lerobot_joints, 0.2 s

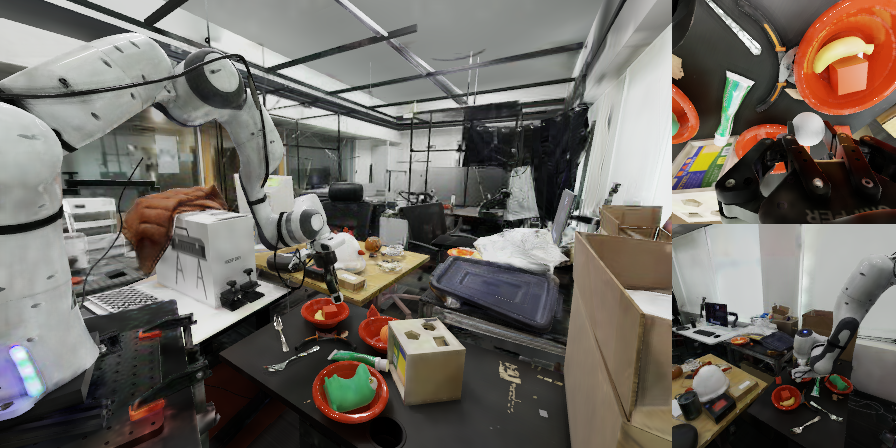R joints 24 51 -13 -106 -20 166 70, 643 116 139, 21 -18 -96, 59 81 -2, 38. Camera 169 -561 548, 56 81 -20, 82 -57 0
{"j1.pos": 24.4, "j2.pos": 51.4, "j3.pos": -13.2, "j4.pos": -106.3, "j5.pos": -19.6, "j6.pos": 166.5, "j7.pos": 70.0, "grip.pos": 44}

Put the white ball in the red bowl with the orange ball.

{"j1.pos": 11.4, "j2.pos": 50.2, "j3.pos": -3.7, "j4.pos": -102.0, "j5.pos": -17.1, "j6.pos": 158.6, "j7.pos": 56.4, "grip.pos": 0}
